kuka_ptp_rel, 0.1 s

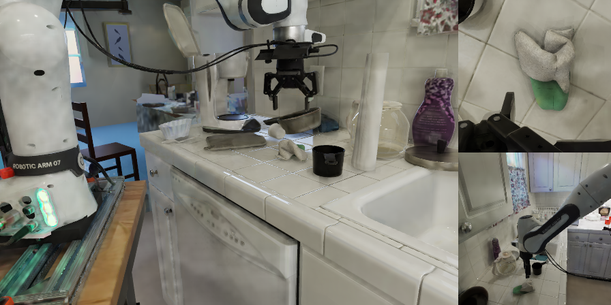R joints 29 15 -9 -120 6 138 -35, 559 209 138, 4 4 -100, -79 61 -1, 87. Camera 264 -629 282, 13 95 -28, 99 -15 -4

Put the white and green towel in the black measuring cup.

PTP_REL {A1 0.23, A2 0.10, A3 0.04, A4 0.16, A5 -0.12, A6 -0.01, A7 0.59}
GRIP(87.8)
